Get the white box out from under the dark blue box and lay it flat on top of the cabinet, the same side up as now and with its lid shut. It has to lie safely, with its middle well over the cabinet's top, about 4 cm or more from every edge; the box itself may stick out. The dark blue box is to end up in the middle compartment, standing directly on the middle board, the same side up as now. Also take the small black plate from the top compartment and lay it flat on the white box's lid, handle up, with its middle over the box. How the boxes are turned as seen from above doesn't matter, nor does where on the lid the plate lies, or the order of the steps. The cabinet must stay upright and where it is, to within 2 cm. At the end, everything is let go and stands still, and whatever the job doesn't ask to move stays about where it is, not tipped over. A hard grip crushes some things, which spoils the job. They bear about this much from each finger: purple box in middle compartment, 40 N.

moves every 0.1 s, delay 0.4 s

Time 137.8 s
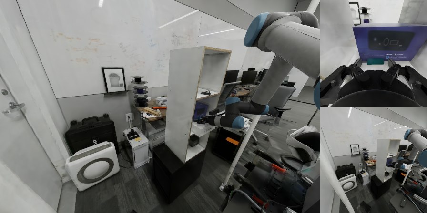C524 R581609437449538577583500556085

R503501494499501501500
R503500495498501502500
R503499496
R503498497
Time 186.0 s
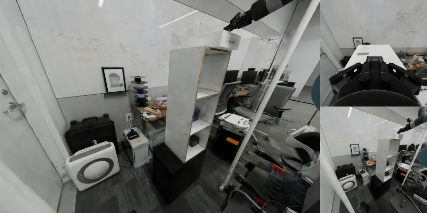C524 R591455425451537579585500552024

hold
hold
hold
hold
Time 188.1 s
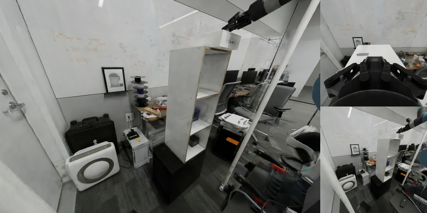C524 R590456426451538579585500552041

R516466474511500507522
R512475481508500505521
R505489492503500502509
hold
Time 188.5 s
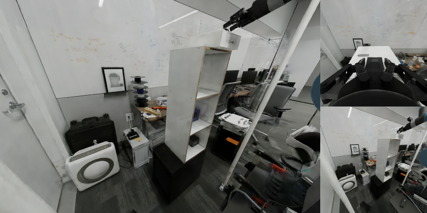C524 R592452424451534580585500553064

hold
hold
hold
hold
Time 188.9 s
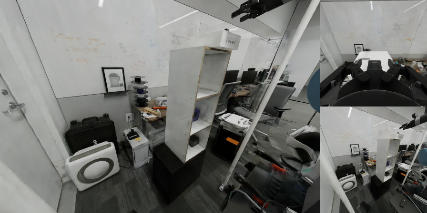C524 R595445418449524583585500552085

hold
hold
hold
hold
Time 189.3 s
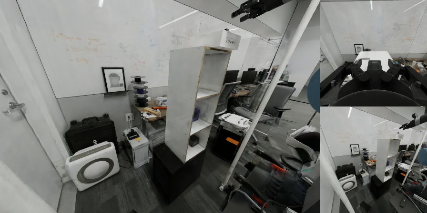C524 R595445418449525583585500552085

hold
hold
hold
hold
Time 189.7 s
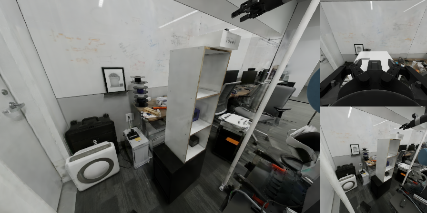C524 R596445418449524583585500552085

hold
hold
hold
hold
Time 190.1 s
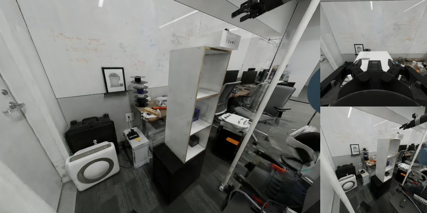C524 R596445418449524583585500552085

done
